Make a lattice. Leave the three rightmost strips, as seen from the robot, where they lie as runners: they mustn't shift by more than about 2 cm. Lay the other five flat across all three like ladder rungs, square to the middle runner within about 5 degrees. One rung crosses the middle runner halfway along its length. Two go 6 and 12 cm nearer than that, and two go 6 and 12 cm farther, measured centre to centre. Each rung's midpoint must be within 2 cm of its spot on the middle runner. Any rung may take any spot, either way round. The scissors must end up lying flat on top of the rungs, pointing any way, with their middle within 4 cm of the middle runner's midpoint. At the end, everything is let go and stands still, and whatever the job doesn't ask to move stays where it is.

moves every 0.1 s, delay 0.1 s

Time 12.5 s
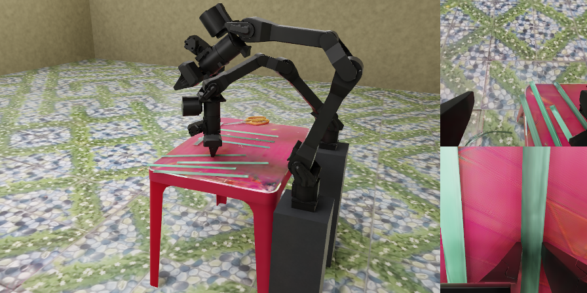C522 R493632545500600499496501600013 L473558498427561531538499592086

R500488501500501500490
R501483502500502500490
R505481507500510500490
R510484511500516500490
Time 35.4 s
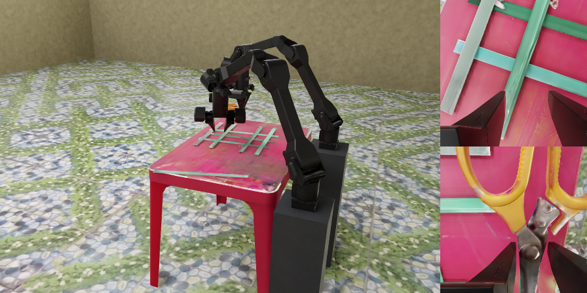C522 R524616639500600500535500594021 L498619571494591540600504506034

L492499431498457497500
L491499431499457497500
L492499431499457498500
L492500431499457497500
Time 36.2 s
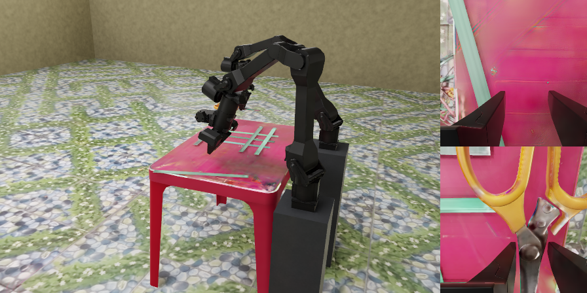C522 R524616638500600500535500594021 L492617517467594510533501594034

L497500475500485499500
L499500487500492500500
L500499496
hold
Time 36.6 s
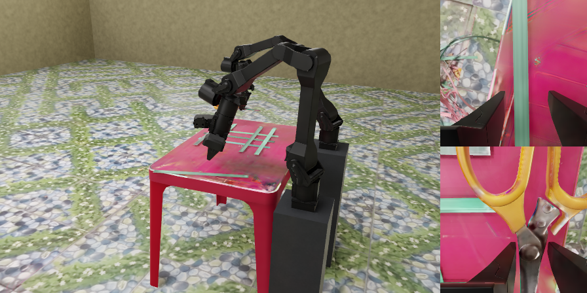C522 R524616638500600500535500594021 L491617508467594504513501599034

hold
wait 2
L499503500
L499507500
L500516500
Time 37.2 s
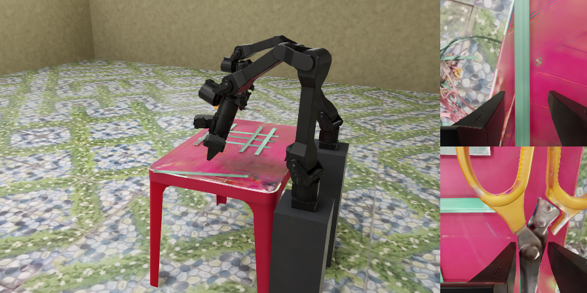C522 R524616638500600500535500594021 L491618507466594504513500599034

L500521500
L500523500
L500523500
L500521500
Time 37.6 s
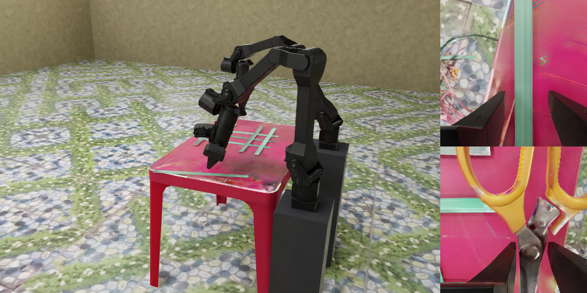C522 R524616638500600500535500594021 L491626507466594504513500599034

L500518500
L500511499
L500506500
L500502500
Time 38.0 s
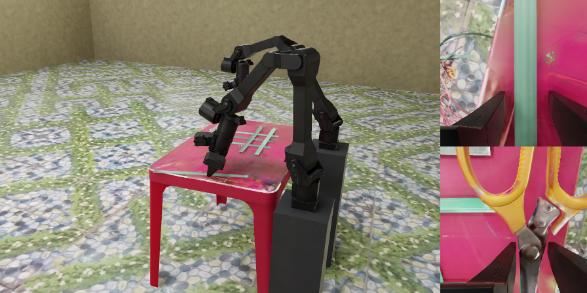C522 R524616638500600500535500594021 L491631507466594504513500599034

L501502500
L501502500
hold
L501500500
L501499499
L500499499499500499466
L500499500500500500466
L500500501500500500480
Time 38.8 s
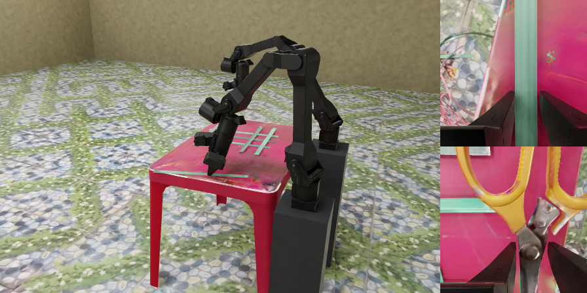C522 R524616638500600500535500594021 L491631507466594504513501599017

L501501500500500500487
L500500500500500500487
L500500499500500500487
L500496500
L500493501
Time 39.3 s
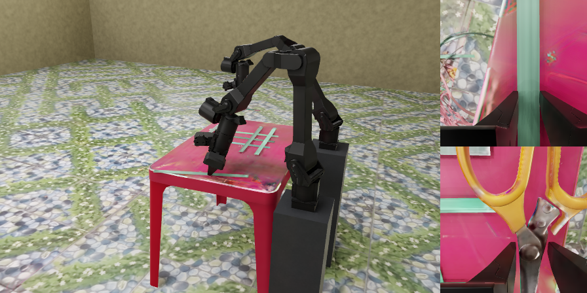C522 R524616639500600500535500594021 L491631507466594504513501599014

L500483502500501500490
L500476503
L503475513500508500490
L506477523500515500490
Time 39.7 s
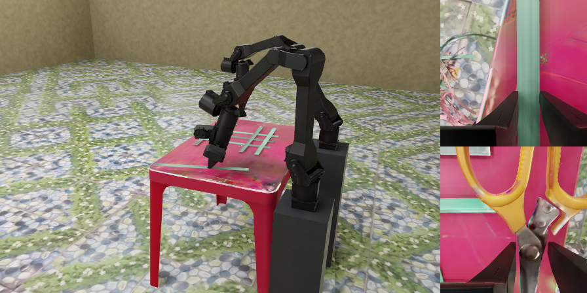C522 R524616639500600500535500594021 L491624508466594504515501599014

L512486539500526500490
L515492550500533500490
L517498557500537500490
L517499560500538500490
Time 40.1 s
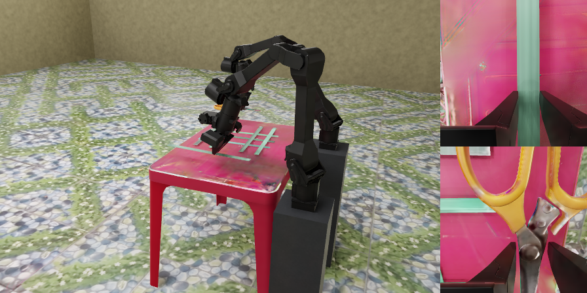C522 R524616639500600500535500594021 L496619524470594516550501587014

L517500561500539501490
L518499561501540501490
L519500560501540500490
L519500560500539500490
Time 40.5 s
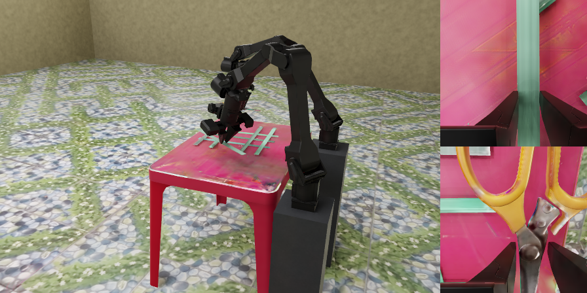C522 R524616639500600500535500594021 L503620549483594529588501548014

L518501560500539501490
L518501560500539501490
L517506554501536500490
L516510549501533500490
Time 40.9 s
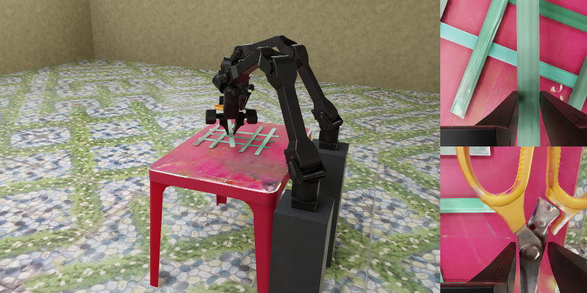C522 R524616639500600500535500594021 L510621572500594534600501496014

L511513535500524500490
L508515523500516500490
L504513511501507500490
L501512505
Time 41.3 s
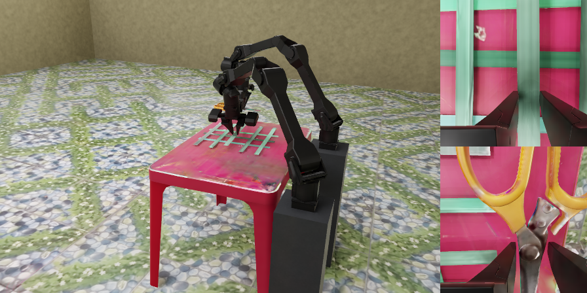C522 R524616639500600500535500594021 L514626585511594532594500467014

L500509501
L500506500
L501503500500500500522
L500501500500500500522
